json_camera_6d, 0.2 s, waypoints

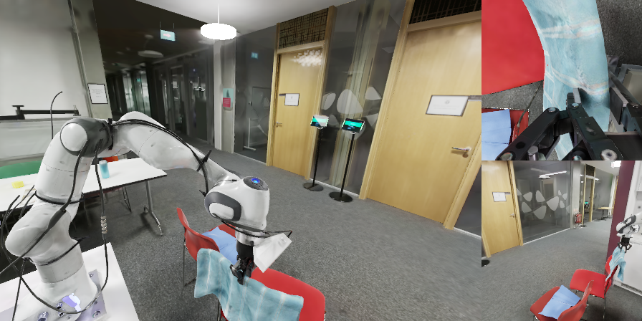R 13 379 633, -8 94 32, -65 20 -73, 35. Camera 1495, 3 -95 -30
{"arm": {"position": [0.013, 0.379, 0.633], "rotation": [0.757, 0.267, -0.596, -0.649, 0.198, -0.735], "gripper": 0.035}}

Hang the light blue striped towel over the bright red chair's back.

{"arm": {"position": [0.014, 0.417, 0.647], "rotation": [0.759, 0.249, -0.601, -0.648, 0.204, -0.734], "gripper": 0.000}}
